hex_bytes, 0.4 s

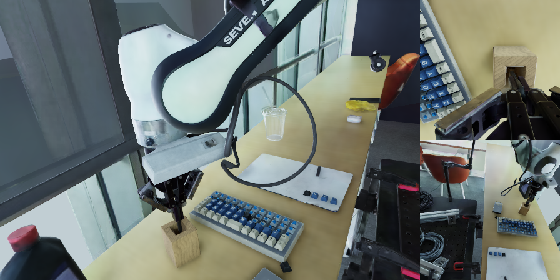R -97 341 409, 1 100 0, -84 0 -54, 8. Camera 450, -4 41 91, 100 9 0

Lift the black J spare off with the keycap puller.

800800800800800800FFF
